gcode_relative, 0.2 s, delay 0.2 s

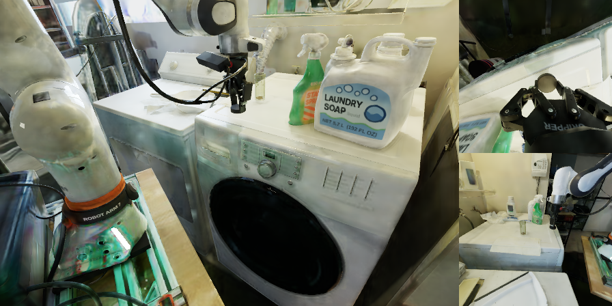R 451 118 141, 1 -1 -100, 2 100 -1, 50. Camera 86 -484 429, 39 73 -56, 86 -51 -7

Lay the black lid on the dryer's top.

G91 G1 X0.0 Y0.0 Z0.0 A0.0 B0.0 C0.0 S10.9
